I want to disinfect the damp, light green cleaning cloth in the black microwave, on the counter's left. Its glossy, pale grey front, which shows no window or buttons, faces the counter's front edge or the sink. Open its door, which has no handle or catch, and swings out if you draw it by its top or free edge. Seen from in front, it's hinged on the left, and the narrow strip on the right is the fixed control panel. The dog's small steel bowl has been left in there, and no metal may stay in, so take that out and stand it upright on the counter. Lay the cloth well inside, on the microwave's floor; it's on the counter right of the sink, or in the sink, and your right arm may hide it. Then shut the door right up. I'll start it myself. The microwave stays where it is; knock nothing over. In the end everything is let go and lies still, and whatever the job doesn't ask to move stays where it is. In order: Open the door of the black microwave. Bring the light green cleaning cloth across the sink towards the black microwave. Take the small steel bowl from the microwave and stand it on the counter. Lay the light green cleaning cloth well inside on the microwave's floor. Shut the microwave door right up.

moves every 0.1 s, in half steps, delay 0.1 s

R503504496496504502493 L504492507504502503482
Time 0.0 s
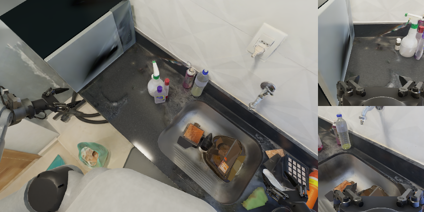C569 R609682253494558581600502506090e556645119 L404680333556558559573498432090e354648204

R503508492492506502494 L505482515505506506482
R502508490492508502495e498448492 L508476521507508510487e480454522
R502508490492508502500e497432490 L506476521507508510500e480442519
R501516484487508502500 L505484518505506509500
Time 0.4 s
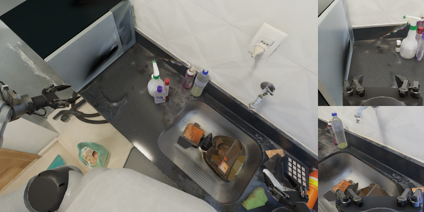C569 R610683251498562579600504500084e555640119 L406676337556558559570505428073e352644207

R502512486490506503500 L505482520506506508500
R502508490492506502494e501446497 L505480520508506507482e488464520
R504510489490508503494e502432499 L505478520508506507482e488456520
R499516485488508504495 L505482520505506509487
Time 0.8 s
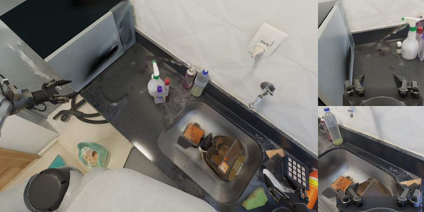C569 R611685249501566575600506494080e555631118 L407672340556558559566512426059e349638211

R500514487490508503500 L506478521506508508500
R502510490490508503500e502444504 L505478520507508510500
R502508490492508502500e505430506 L504480521506506508500e492468520
R500514487487506502494 L507480519506506508482e493466522
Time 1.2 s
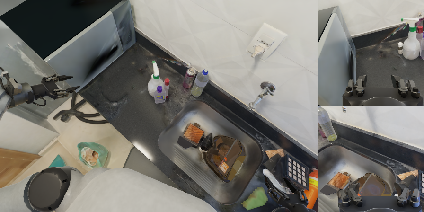C569 R612687248504570571599507488078e556624118 L408669344555558559562518424056e348635215

R500512487490506503494 L505482520506506508482
R502508490492506502495e505446511 L506478521506506508487
R502510490490508503500e505432515 L506478521506506508500
R501516484487508502500 L506480521507506510500
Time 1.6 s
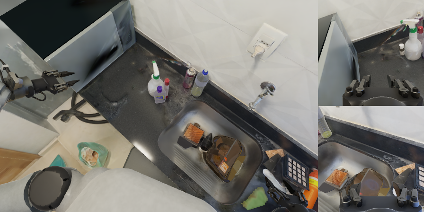C569 R612689245507575566598508481072e557614120 L410664348555559560557526422039e346631220

R500514487490506503500 L505480520506508508500
R500510491490506503494e507446519 L506480521506508508483
R503508492490508503494e508430525 L506480524506506508483
R500514487487506502495 L509482522506506508488
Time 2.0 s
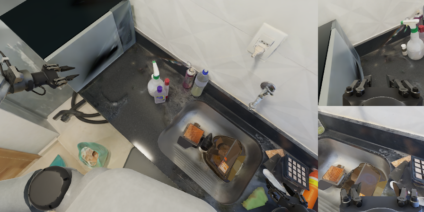C569 R613691243509579561596508475068e558605123 L411660352554559560551533421025e345630226

R500512487490506503500 L507482523506506508500
R500510491492506502500e506448524 L507482523505506506500
R501508493492506502500e506434530 L507482523505506506500
R499512485490506503500 L504486516505504506500
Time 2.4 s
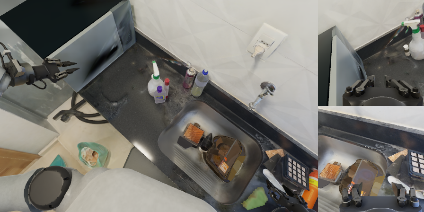C569 R614693241511582556595508470066e559596126 L413656357554560560546538420023e344630232

R501510488492506502493 L505488518505504506487
R502508490494506501493e505448531 L507488523505506506487
R501508493494506501495e507434539 L509486527505506506490
R502514481488506504500 L506486526505506506500
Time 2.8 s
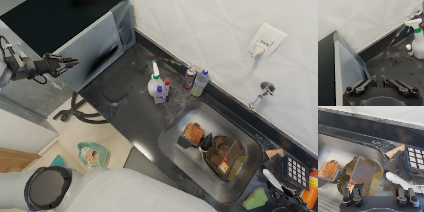C569 R615694240513585552593508465060e560588131 L414654361553560560542543420010e344630237

R500512487490506503500 L508486525505506506500
R504508491492506502500e508450538 L509486527505506506500
R501508493492506502500e507438550 L509486527505506506500
R500510487492504502500 L505490518504504503500
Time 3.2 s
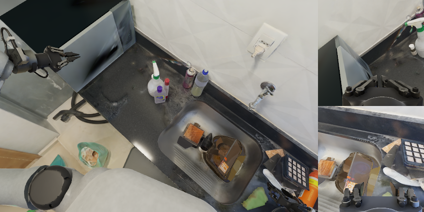C569 R615695238513587547591507460060e561580137 L416651366553560560536548420009e344630243

R501508488494504501494 L505494518504504503500e501512524
R501506493494504501494e505458540 L506494524505504504500e503512532
R500508491492506502495e507450553 L510490529505504504500
R501512484488506504500 L508490529505504504500
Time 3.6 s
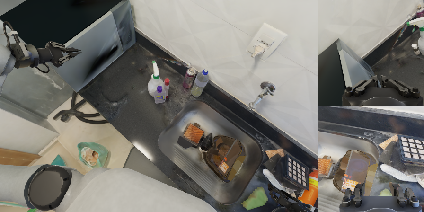C569 R616696237514589544590507457055e562574143 L417650370553560560533551420009e344631248

R503510487490506503500 L508488529505504504500
R504508491492506502500e507468539 L507492528505504504500
R501508493494506501500e504464547 L508492529505504504500
R503508487492504502500 L506494521503504505500
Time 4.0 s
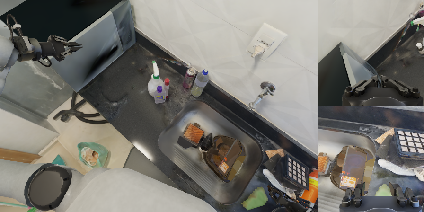C569 R616698235515592538588506452054e564568150 L419648376553559561529555421009e345631255

R501508488492504502494 L506496521502504504490
R504506491494506501494 L506498526504504503490
R501508493494506501495e505472545 L508500529504504503500
R501508493492506502500e507468553 L508498529502502504500
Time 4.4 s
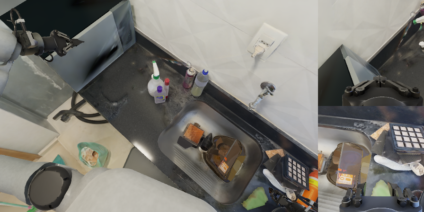C569 R617699234515593534585505448049e565564156 L420647381553559560525557422000e346631261

R502510486490506503500 L506498530502502504500
R503508487492506502500 L506498530502504504500
R504508489492506502500e507482539 L506500530503504505500
R502506495495504503500e504480543 L507498523
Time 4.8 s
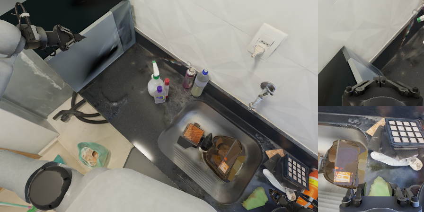C569 R617701232515595528583503444048e566560163 L422647387553560560521559422000e348631266

R504506491492504502494 L507498523503502501500
R506506490492506502494 L506498526504502503500
R504508491492506502495 L506500530504502503500
R503508492494506501500e506484542 L508500529502504504500
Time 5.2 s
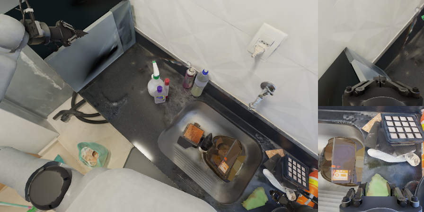C569 R618702230515596523581502441043e567558169 L423647391553560560520561423000e349632271

R501508493494506501500e505482549 L506502530502504504500
R502508486490506503500 L509498531504504503500
R505508488492506502500 L506498530
R505506493494504501500 L506500524501502502500
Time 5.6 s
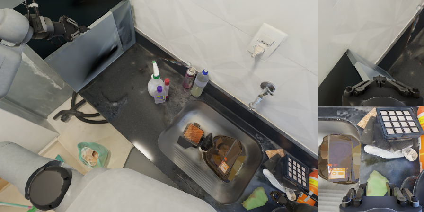C569 R618703228515597517578500437042e568555176 L425647397553560560516563424000e352632277

R502508495494504501494e503490541 L506500524502502504500
R501508493494506501494e503486550 L506498526504502503500
R503508487492506502495 L510496529504504503500
R505506488492506502500 L506498530504502503500
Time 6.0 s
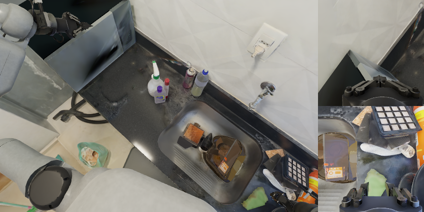C569 R618705227514598514575498434038e569554182 L426647401553560560513564424000e354632281

R506506490492506502500 L508498529502502504500
R503508492492506502500e505494545 L506498530502504504500
R501508493492506502500e503492550 L508498529504504503500
R504506491494504501500 L504500525
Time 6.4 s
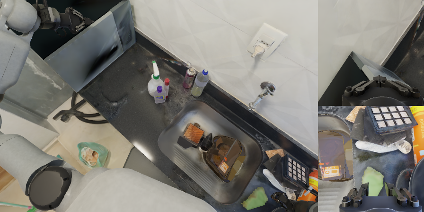C569 R619706225513599508572496431037e570553187 L428647407553560560510566425000e357632286

R504502495 L505498522502502504500
Re497496524 L506498521
Re495494530 L505498520
R502500495 L505500518503502501500
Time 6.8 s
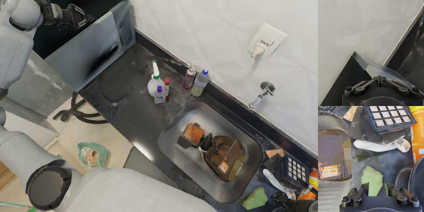C569 R619707225513599507572495430037e570553192 L429647412553560560508567426000e359632290

R501500497 L504498516
R499500498 L504500516502502504500
L503500514
Re495496525 L504498512e505490506
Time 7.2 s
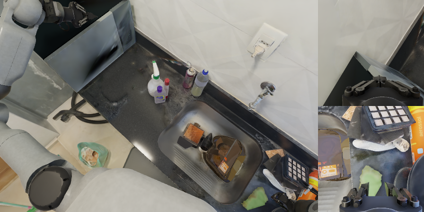C569 R620707224513599506571495430036e569552194 L430646414553560560506568427000e361631292

Re495496530 L501498511e503490505
R502500495 L503498510
L505498511503502501500
L504498512
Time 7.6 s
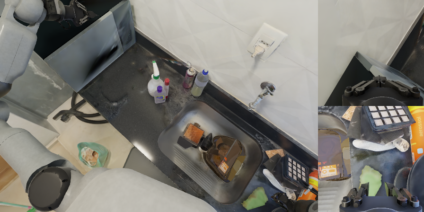C569 R620707224513599506571495430036e569552197 L430646416553560560505568427000e362630294

L503498510
L503500510
L503498510501502502500
L504498512
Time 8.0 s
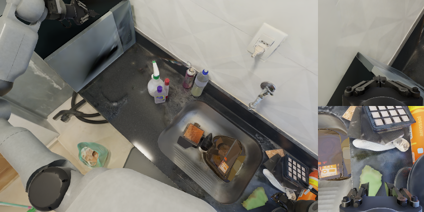C569 R619707224513599506571495430036e569551197 L431646418553560560504568427000e363630295

L504498512
L503500510501500502500
L501500506
L502498504
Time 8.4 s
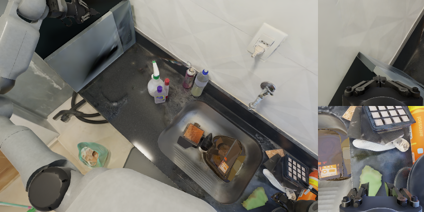C569 R620707224513599506571495430036e569551197 L431646420553560560504569427000e364630297

hold
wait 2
L505510506
L508520512
L511530512
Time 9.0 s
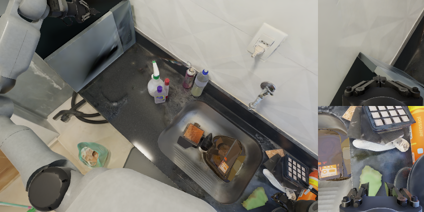C569 R620707224513599506571495430036e569551197 L432647421553560560504569428000e365630297

L507526510
L505526506
L503528505
L503524501
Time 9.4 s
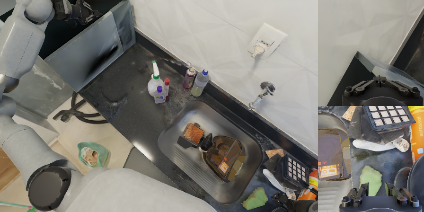C569 R620707224513599506571495430036e569551197 L433652423552560560504569428000e365631298

L500522500
L500522500
L508520489500502500500
L516514478
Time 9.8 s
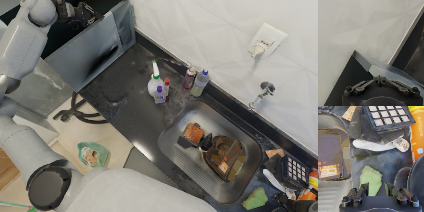C569 R620707224513599506571495430036e569551197 L434654423553559561504570428000e365632298

L522514473497504499500
L519514475
L515514477497504499500
L516514474
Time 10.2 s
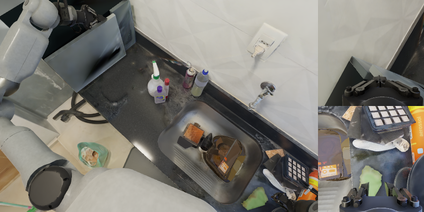C569 R620707224513599506571495430036e569551197 L438654419555558560503570429000e364632296

L516514474497504499500
L518514473
L518514473497502499500
L519514472497504499500
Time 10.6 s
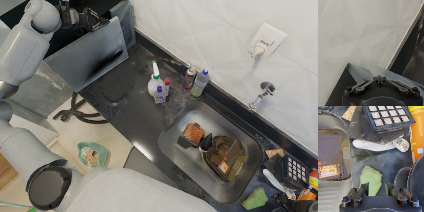C569 R620707224513599506571495430036e569551197 L442654414557558558502570428000e362632294

L511514478
L510514479
L512514476497502499500
L516514469
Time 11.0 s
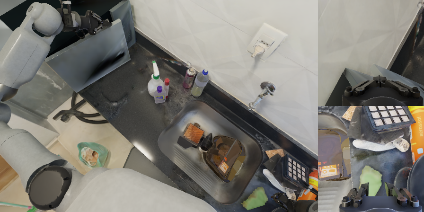C569 R620707224513599506571495430036e569551197 L445654410559557557502570429000e361632292

L514514470497504499500e491492487
L516514469e491490487
L515514472497504499500
L513514473
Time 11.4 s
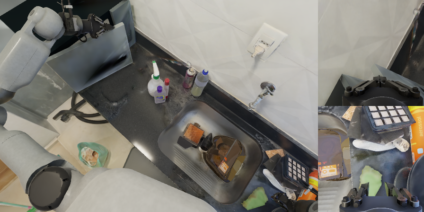C569 R620707224513599506571495430036e569551197 L449654405561556556501570428000e359631290

L511514474
L512514471496502500500
L513514469496504500500
L512514467497504499500
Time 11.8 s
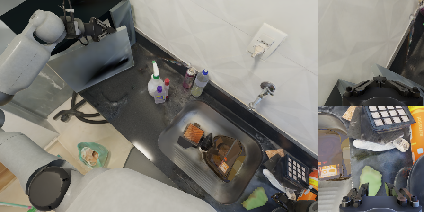C569 R620707224513599506571495430036e569551197 L452654401563556554500570428000e358631288

L512514467
L511514470497504499500
L511514472
L510514470496504500500
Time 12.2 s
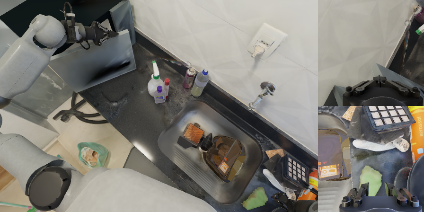C569 R620707224513599506571495430036e569551197 L454654396565555553499570428000e356632286

L511514468
L510514466497502499500
L510514466497504499500
L508514467
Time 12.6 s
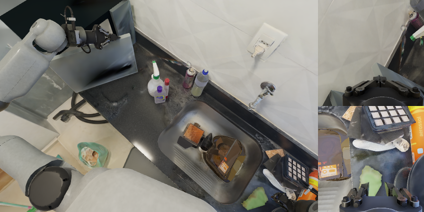C569 R620707224513599506571495430036e569551197 L456654390567554551499569428000e355632283

L508514467496504500500
L507514470
L505514470497502499500
L506514468496502497500
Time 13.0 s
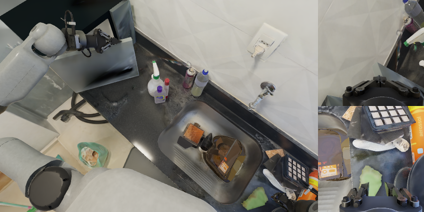C569 R620707224513599506571495430036e569551197 L458654385568554549498569428000e354632281

L507514465496504500500
L505514466496504500500
L507514465
L507514465497504499500
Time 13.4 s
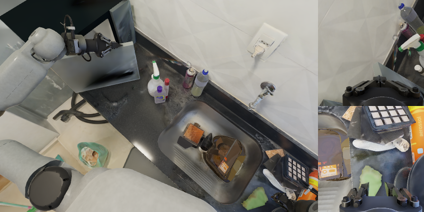C569 R620707224513599506571495430036e569551197 L460654379570553548498569427000e352632278

L504514469
L504514469496504500500
L503514467
L502514463496504500500
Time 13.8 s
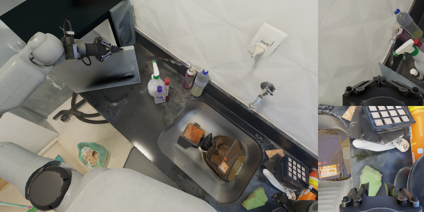C569 R620707224513599506571495430036e569551197 L461654374572552546497568427000e351632274

L502514463
L502514465497504499500
L502514465
L502514468496504500500
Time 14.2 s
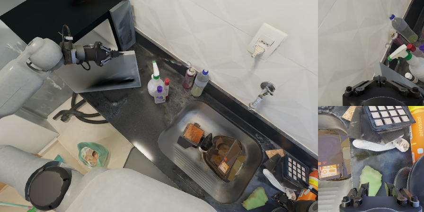C569 R620707224513599506571495430036e569551197 L461654368574551544496568427000e349632271

L501514466
L500514464496504500500
L499514462
L498514465496504500500
